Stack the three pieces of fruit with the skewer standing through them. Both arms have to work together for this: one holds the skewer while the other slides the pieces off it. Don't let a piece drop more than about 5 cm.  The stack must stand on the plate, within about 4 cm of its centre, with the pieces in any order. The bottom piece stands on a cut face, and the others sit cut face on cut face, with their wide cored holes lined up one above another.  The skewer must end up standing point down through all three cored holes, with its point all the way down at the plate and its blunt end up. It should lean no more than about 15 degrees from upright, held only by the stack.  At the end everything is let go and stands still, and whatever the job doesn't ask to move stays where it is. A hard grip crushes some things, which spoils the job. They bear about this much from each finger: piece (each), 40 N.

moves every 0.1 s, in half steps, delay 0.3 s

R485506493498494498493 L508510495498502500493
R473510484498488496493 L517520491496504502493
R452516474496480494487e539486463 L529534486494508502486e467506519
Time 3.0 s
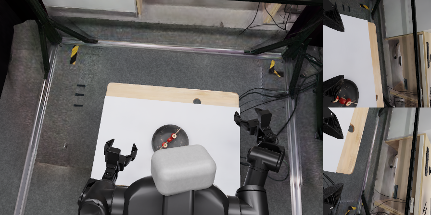C572 R609826354487559580599499516093e583785225 L460825316518558580597503476092e430754188

R441522467493476493490e549480458 L537542483494510502489e462508525
R445522468493476493493 L535538483494512502492
R441522469494476495490 L537538483494510502489
R439522465494474495492 L537542483492510503491
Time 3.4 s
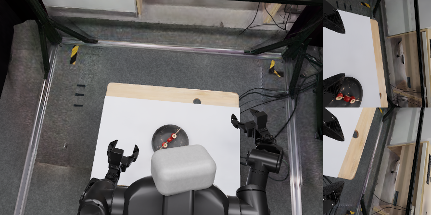C572 R603829350482561577597497526083e587784221 L463830314519560578596504473083e427755189

R441520467494476495494e534482477 L537542483492510503493
R441522467493476493490e535482481 L537540483494510502489
R437522465495474492492 L539542481494512502492
R439522465496476494494 L535542481492510503493e490518523
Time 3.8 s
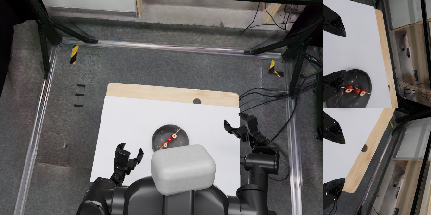C572 R591833344472565570591494542073e592781216 L470838311523564573594505466072e425757193

R441522465493476493490 L533538485492510503489
R437522465493474493492 L535536485494512502491
R439520467494474495494 L531534485494510502493
R441522467494474495491 L529532486492510503490
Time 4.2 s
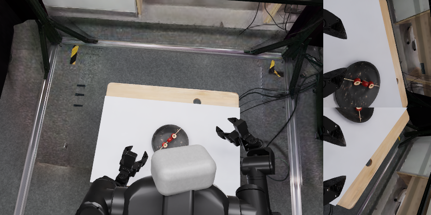C572 R580837338464569563582492556065e598778214 L476846307527568569591505460063e424761196

R439520467493472493492 L529530488492512503491
R446516472495476492494 L523524490494510502493
R448514474495472492492 L521522490494512504492
R448516472493468493494 L521524488492514505494
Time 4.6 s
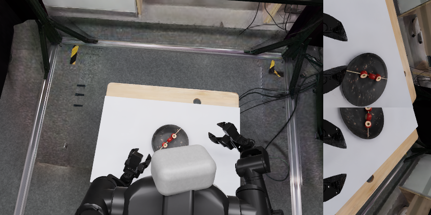C572 R569842331457574552571491570055e602777214 L482853305530571563588504453053e423764200

R466512483496478494495 L516514495494510502495
R475510486493478493500 L512512495494510502500
R472512482491470491500 L513516493492512503500
R479506492496478494500 L512510497496508502500
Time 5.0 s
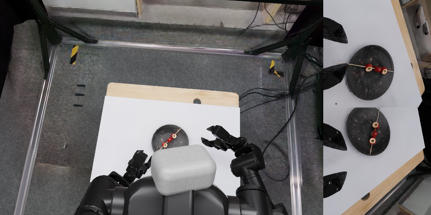C572 R558845325452578540556491583047e606776218 L486857303533575557584504446045e423767204

R483508493496478494500 L510508499494510502500
R483510487493470491500 L511512493492512505500
R488504495497480492500 L508504501496508502500
R490504497496480494500 L512506497496510502500
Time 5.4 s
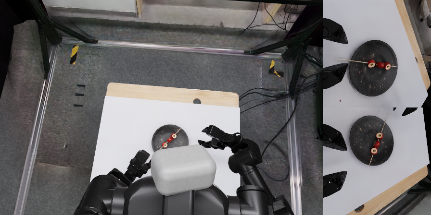C572 R554846322450582529541493591046e609775224 L488860301535578552580503441043e422769208

R487506491493474493500 L510508495492512503500
R494504498497478492500 L508506499494510502500
R492504497496480494500 L508504501496508502500
R491508493494478495500 L510508495494510502500
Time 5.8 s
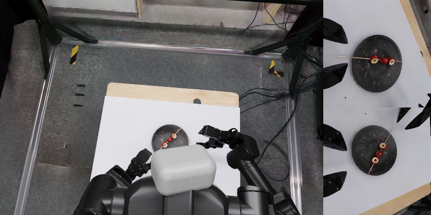C572 R550848320450585517525496597046e612774231 L489862300536581545576502435043e421771212

R492504499495478492500 L508508497494510502500
R494504497498482494500 L506506500496508502500
R494502498498484496500 L506506498496506502500
R500504498498492496500 L504504498
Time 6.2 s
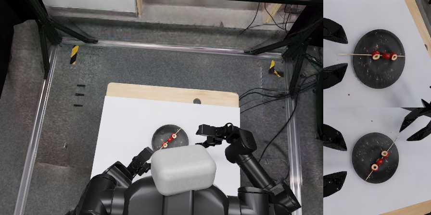C572 R548849319452587506509499600046e613773238 L491863300538584540572501430043e420773216

hold
hold
hold
hold
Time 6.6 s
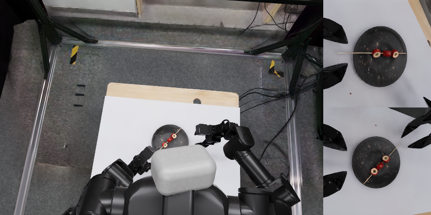C572 R548849318454589501501500600046e613773242 L492864300538585537570500428043e420774219

L502514504502500500487
L505528510502498498487
L505522508500498498490
L502518504500500500486
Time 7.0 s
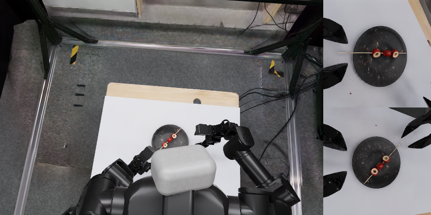C572 R548849318454589501501500600046e613773243 L492864300538585537569500428042e420774219

L504518502500500498488
L502522498500500500491
L502518498
L502514500
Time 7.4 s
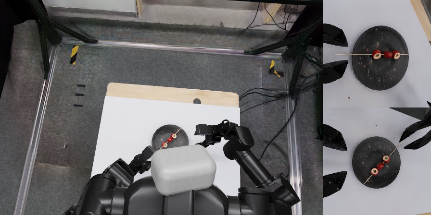C572 R548849318454589501501500600046e613773243 L492869301539584538570500428027e421775220

L502514502
L500514502
L502514500
L500508502500498500479
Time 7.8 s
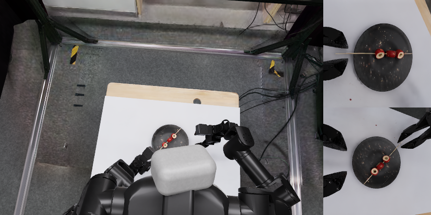C572 R548849318454589501501500600046e613773243 L492872301539584537569500428021e422775220

L502504502500498498479
L502500502500500498486
hold
hold
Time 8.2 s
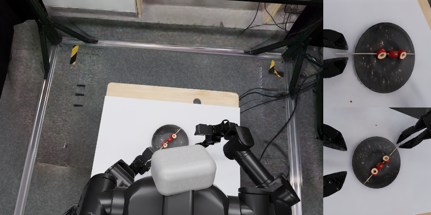C572 R548849318454589501501500600046e613773243 L492874301539584538570500428008e422776221

hold
R480500498504496502500 L500490500
R461502495508494501500 L498480502
R439504489512492503500 L490470503
R429506486514492503500 L482468499502504502500
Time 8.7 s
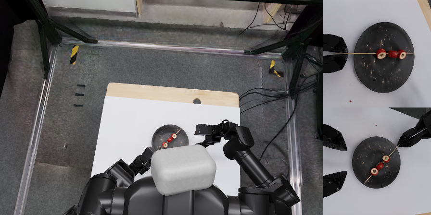C572 R547849318454589501501499600046e612773242 L493874301539584537570500428001e422776221

R422506482514492503500 L478468498
R420504482514492503500 L460478499502510502500
R422504482514490505500 L442486501502516500500
R422506484516490505500 L428492502502518504500
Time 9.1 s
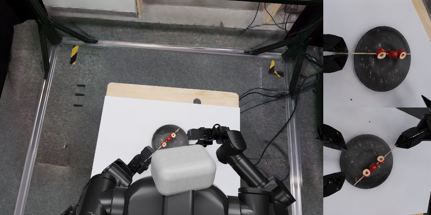C572 R536850318453588507496490599046e609776241 L490869301539584537569500427001e419774221

R451504488510494501500 L452494500502510504500
R449504486510494503500 L454496498502512502500
R439504491516492503500 L444494497502518500500
R434506483514490503500 L428498500502518506500
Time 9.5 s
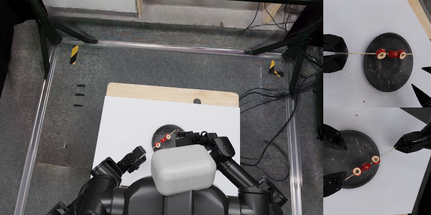C572 R522851315451586513490479597046e604779239 L480866301541584535561502421001e409767222

R440510483516488503500 L436498499502522506500
R447510488520488502500 L446496498502526504500
R463510487512492503500 L456500500502518504500
R471512488512492503500 L464500499502518504500
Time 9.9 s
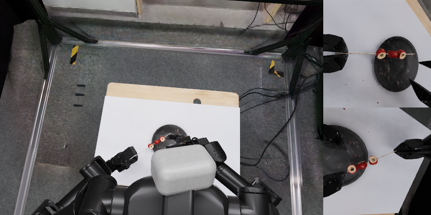C572 R510851314448583520485468594046e600781238 L470865301545584531552504414001e401760225

R475516494518490503500 L470500496502522504500
R483516487512492501500 L472502500502516504500
R489516489510494501500 L478500500502512502500
R488514495512494501500 L480498500502510502500
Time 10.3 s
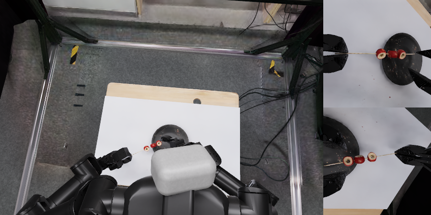C572 R502852313445579527480456588046e598782237 L463864301548584526538506408001e395754229

R491516491508494499500 L480500500500508502500
R491512493 L484500497
R492510497502498500500 L484500499
R488510497 L484500499
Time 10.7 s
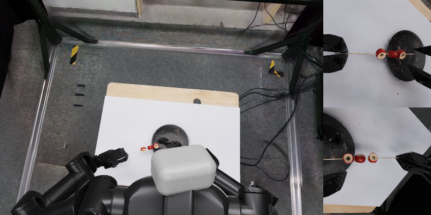C572 R499854312443576531476449583046e598782236 L458864301549584523530508405001e392751232

R492508497502500502500 L490500497
R492506497 L490500497
R496508496 L492498497
R496506496 L492500499
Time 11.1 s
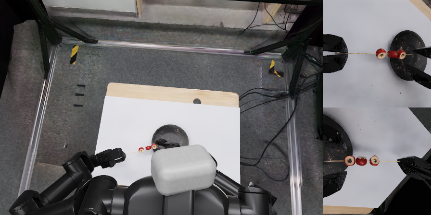C572 R497856311442575531475447581046e597782236 L455864302549584522529508405001e391750233

R498502498
hold
hold
hold
